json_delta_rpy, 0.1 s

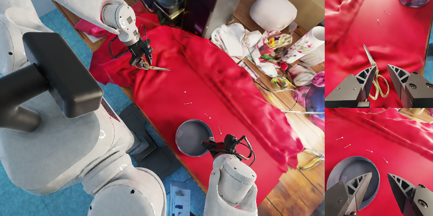R 304 -282 107, 44 23 -87, 47 -88 0, 41. L 301 200 90, 15 -34 -93, -93 -36 -1, 39. Camera 107 -161 758, 16 21 -96, 78 -62 0

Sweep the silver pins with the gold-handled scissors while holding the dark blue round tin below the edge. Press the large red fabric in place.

{"left": {"position": {"x": 0.5, "y": -1.0, "z": 0.7}, "rotation": {"roll": 0.1, "pitch": 0.2, "yaw": -0.1}, "grip": 0.42}}
